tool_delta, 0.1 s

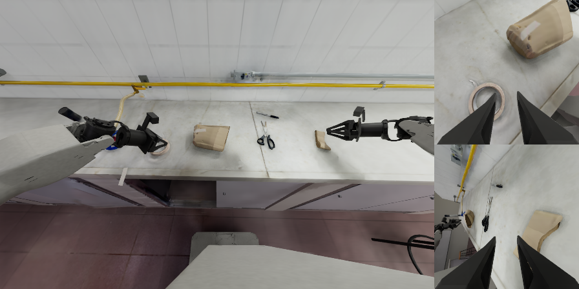R 532 416 394, -72 54 45, 65 75 15, 39. L -237 411 327, 44 76 47, 73 0 -69, 38. Base. Head 0 52. Camera 497, 0 80 60, 100 0 0

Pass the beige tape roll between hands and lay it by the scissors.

R500500500500500500501 L487492512503501497501 B500500500
